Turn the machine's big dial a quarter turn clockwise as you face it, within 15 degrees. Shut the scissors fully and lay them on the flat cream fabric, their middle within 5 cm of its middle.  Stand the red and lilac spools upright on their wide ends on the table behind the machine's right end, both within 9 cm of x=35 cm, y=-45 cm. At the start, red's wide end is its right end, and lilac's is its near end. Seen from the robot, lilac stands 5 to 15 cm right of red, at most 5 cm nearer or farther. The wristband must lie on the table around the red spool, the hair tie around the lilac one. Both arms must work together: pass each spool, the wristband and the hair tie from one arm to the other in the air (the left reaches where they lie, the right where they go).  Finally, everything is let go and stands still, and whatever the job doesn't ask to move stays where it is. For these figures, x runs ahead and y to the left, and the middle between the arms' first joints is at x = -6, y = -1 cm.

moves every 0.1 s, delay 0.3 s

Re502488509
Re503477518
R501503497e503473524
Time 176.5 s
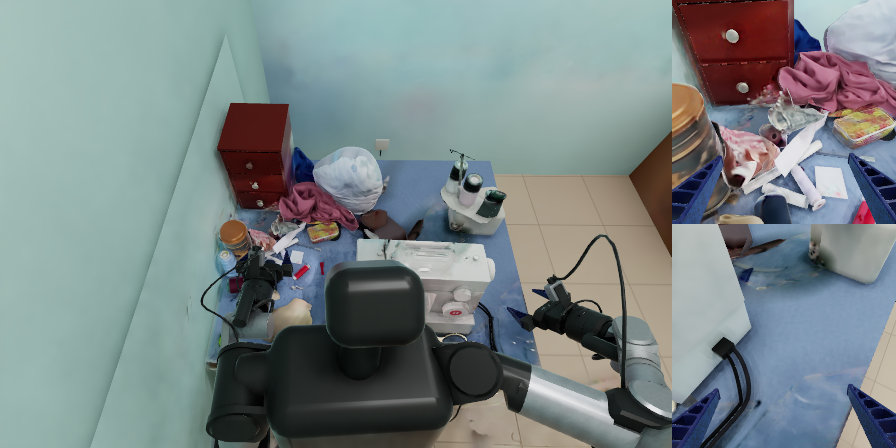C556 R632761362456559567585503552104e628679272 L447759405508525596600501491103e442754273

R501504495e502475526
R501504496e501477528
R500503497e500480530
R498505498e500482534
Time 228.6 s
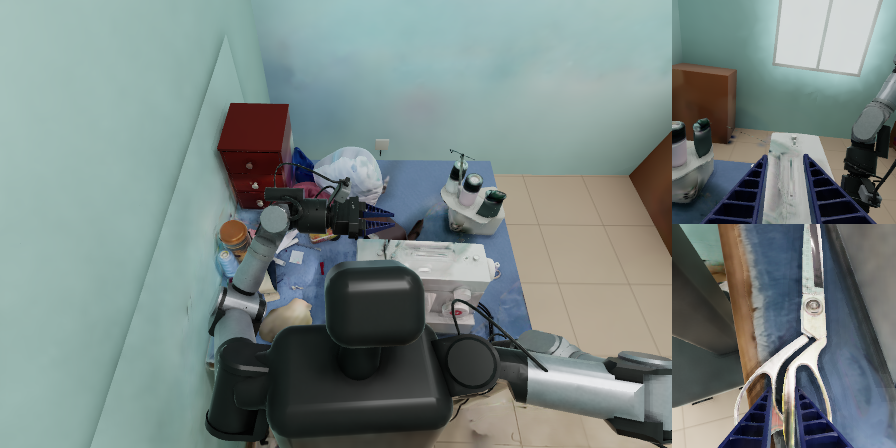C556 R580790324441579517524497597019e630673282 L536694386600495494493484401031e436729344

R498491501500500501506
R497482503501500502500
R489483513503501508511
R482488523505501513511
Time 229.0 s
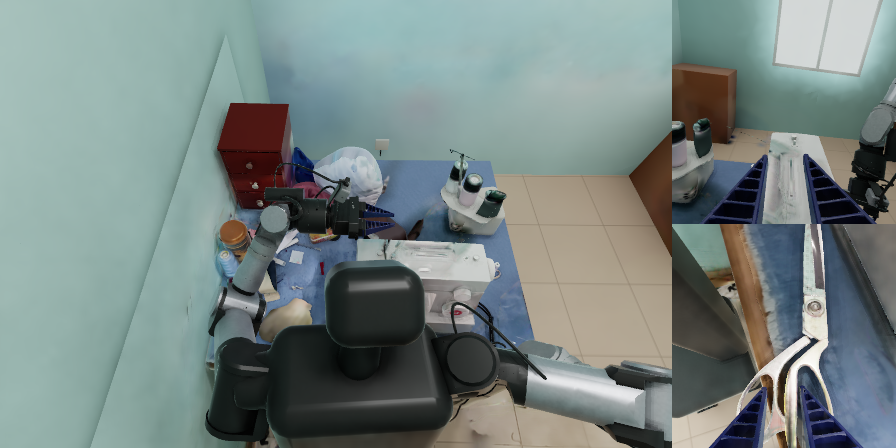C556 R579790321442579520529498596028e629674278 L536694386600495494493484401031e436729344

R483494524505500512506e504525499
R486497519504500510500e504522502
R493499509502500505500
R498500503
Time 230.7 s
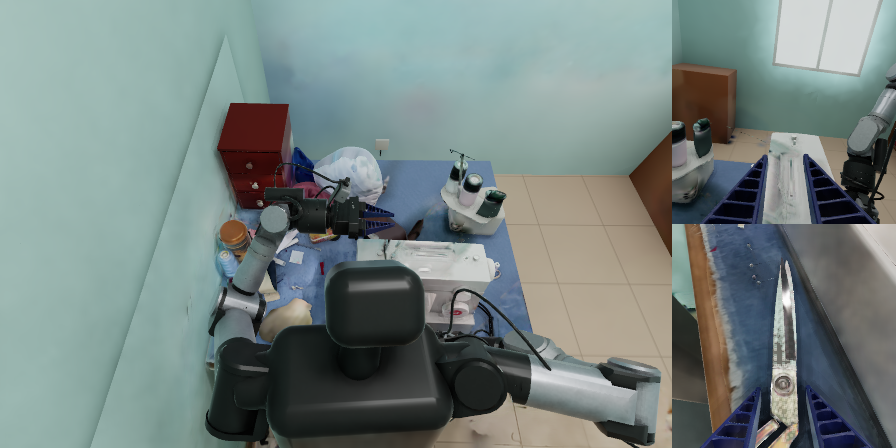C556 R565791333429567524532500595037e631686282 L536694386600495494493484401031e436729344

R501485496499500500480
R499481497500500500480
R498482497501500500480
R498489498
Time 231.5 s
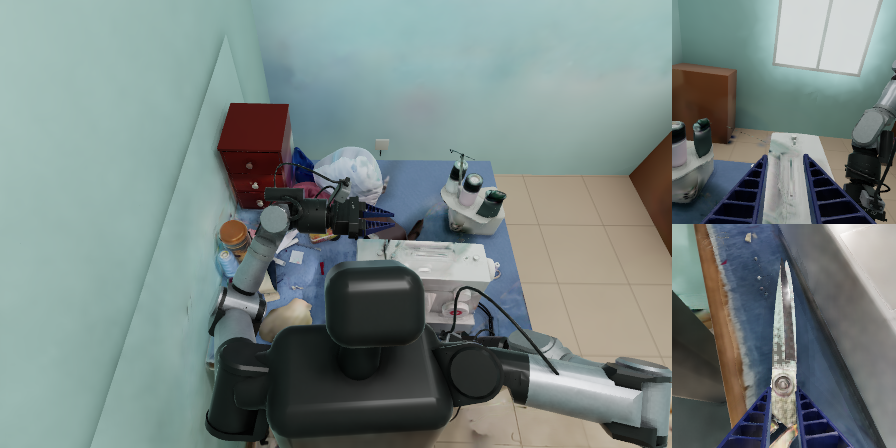C556 R566785331430568524532500595020e630679281 L536694386600495494493484401031e436729344

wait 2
R487499500500495502490
R475498498500491504490
R460495495501486505490
R451492494502483506490
R446489497503484507490
R446488498503486506490
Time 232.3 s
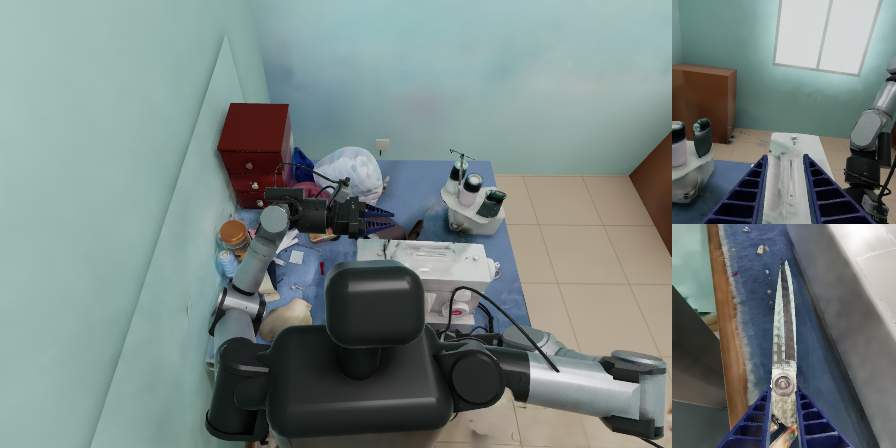C556 R559784331426565518524500597020e631681286 L536694386600495494493484401031e436729344

R441486501504489507490
R437484504505491508490
R435485508504494508490
R435486511503497508490
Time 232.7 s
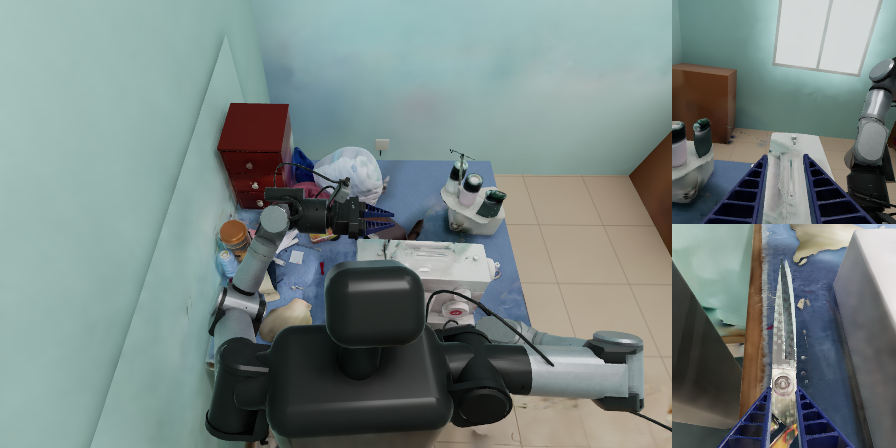C556 R538780329419558504503498600020e632691297 L536694386600495494493484401031e436729344

R436487515502500506490
R437489517500502504490
R437492522499506502490
R439494527499509500490
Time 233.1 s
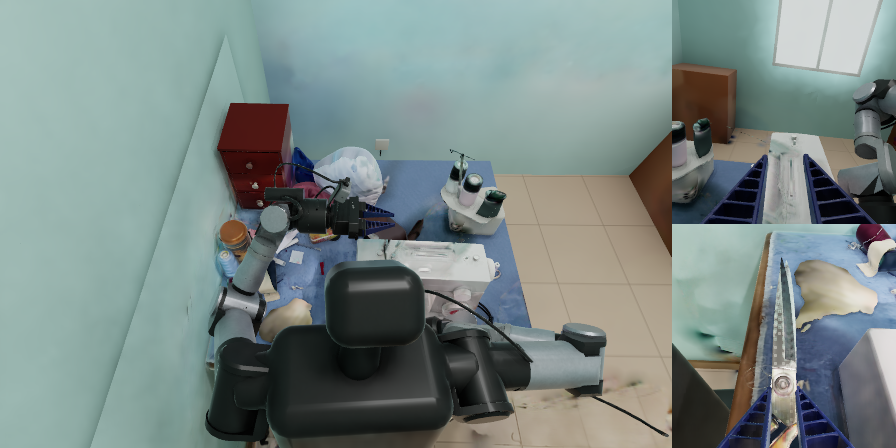C556 R512775333413550501498494600020e627711307 L536694386600495494493484401031e436729344

R443499531498511497490
R444503534498513494490
R449512534497515491490e415540509
R451520530494516489490
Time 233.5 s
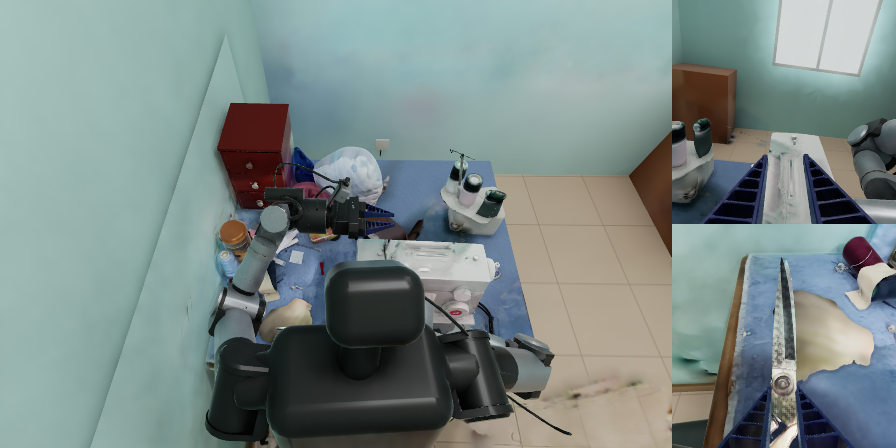C556 R487774341414551508507497600020e606738310 L536694386600495494493484401031e436729344

R467528519494513490490
R480530510496508492490
R493528503498503495490e494498511
R496518501e506496513
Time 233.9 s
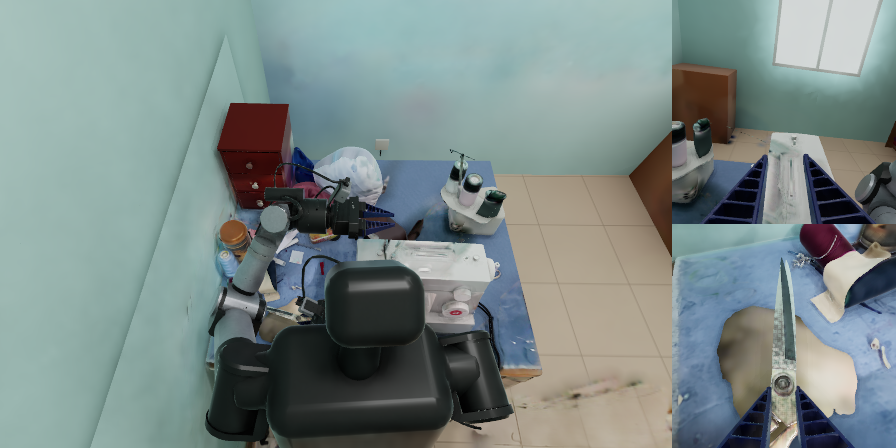C556 R468780355425563522528499596020e576753314 L536694386600495494493484401031e436729344

R500509501
R499503499
R498500499500500501517
R499499499500500501517
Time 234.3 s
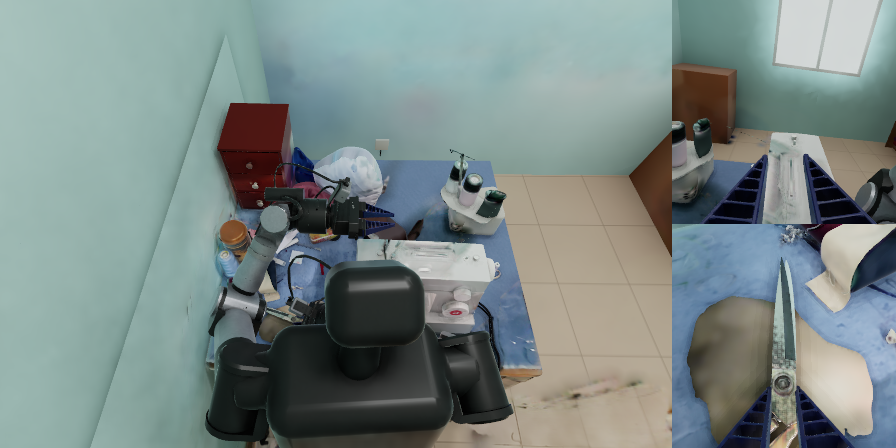C556 R465790357430568524533500594020e571753316 L536694386600495494493484401031e436729344

R499490499500500501514
R500482499500500502500e505495514
R500478501e507494516
R500480501502500502500
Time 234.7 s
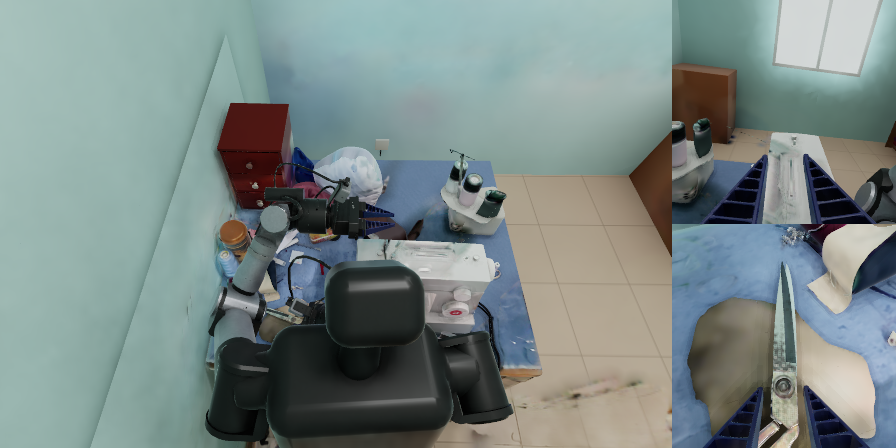C556 R464789356430567524533500595035e571753317 L536694386600495494493484401031e436729344

R499488499
R500497501
R501502501e502498504
R501502501
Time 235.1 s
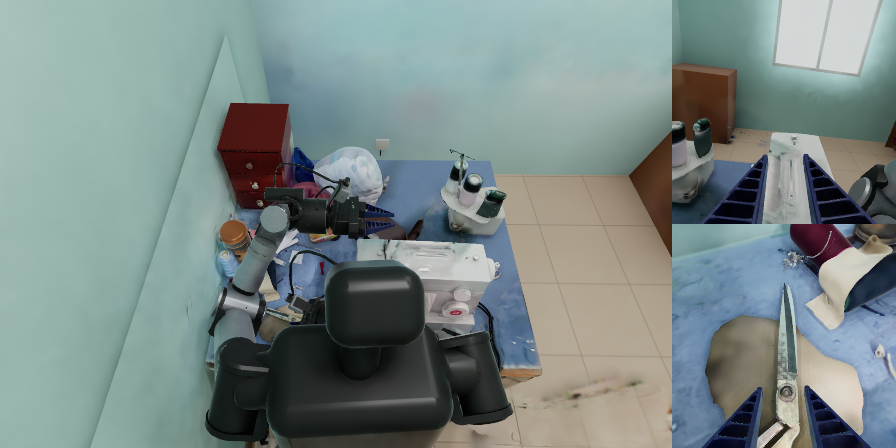C556 R464781356428565525533501595036e572751321 L536694386600495494493484401031e436729344

hold
hold
hold
hold
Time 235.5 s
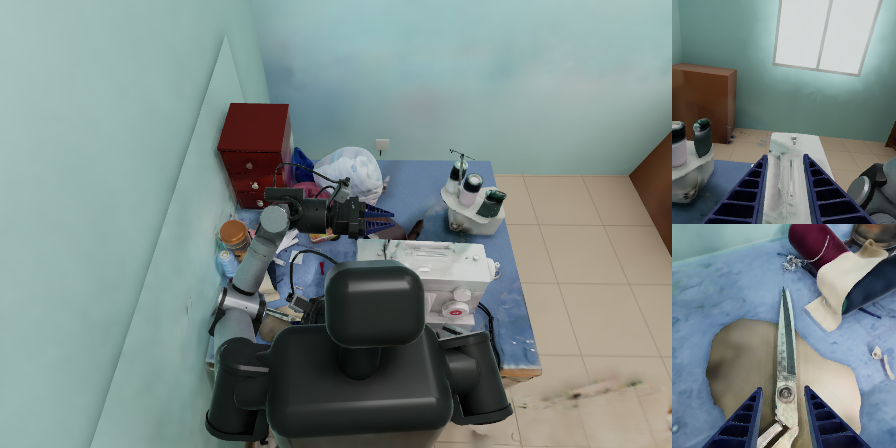C556 R464781356428564525533501594036e573751322 L536694386600495494493484401031e436729344

hold
hold
hold
hold
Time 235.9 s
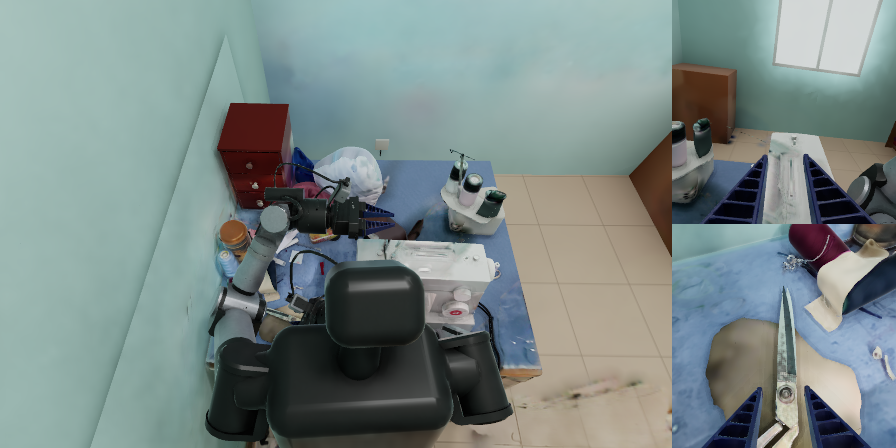C556 R464781356428564525533500594036e573751322 L536694386600495494493484401031e436729344

hold
hold
hold
hold
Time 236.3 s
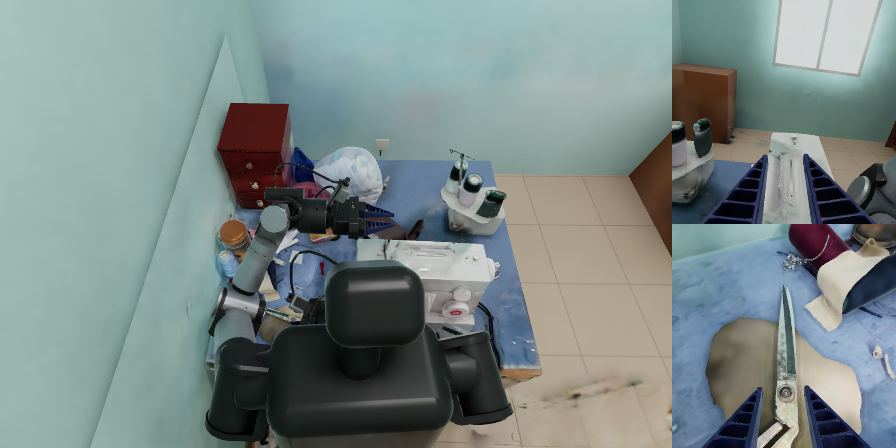C556 R464781356428564525533500594036e573751322 L536694386600495494493484401031e436729344

hold
hold
hold
hold
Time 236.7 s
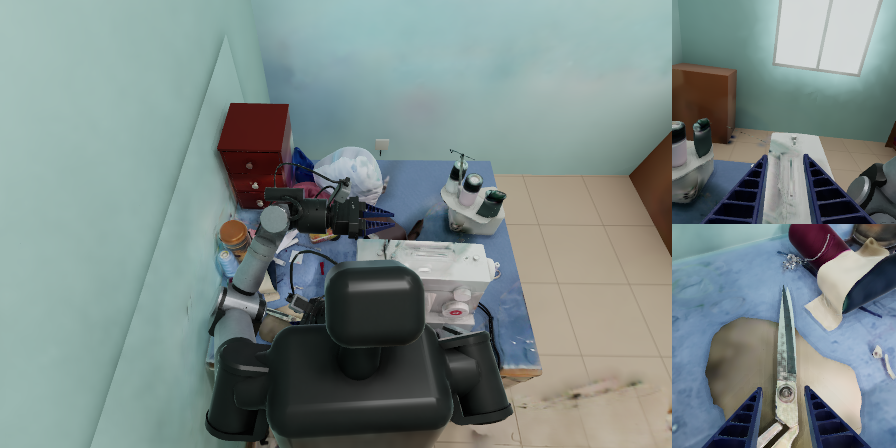C556 R464781356428564525533500594036e573751322 L536694386600495494493484401031e436729344

done
